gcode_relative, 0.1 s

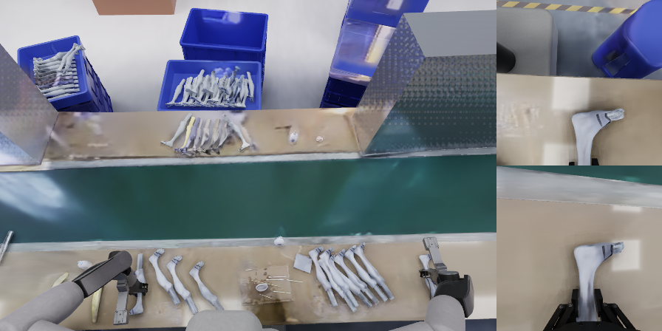R 287 -776 26, 29 -29 -91, -4 -96 29, 19. L 232 385 21, -21 -2 -98, -8 100 0, 22. Camera 78 -29 1309, 49 -2 -87, -3 -100 1

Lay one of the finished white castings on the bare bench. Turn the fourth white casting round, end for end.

T1 G91 G1 X-0.7 Y-0.4 Z-0.1 A0.0 B0.0 C0.0 S0.0
T2 G91 G1 X1.9 Y0.7 Z0.0 A0.1 B-0.3 C-0.1 S0.0
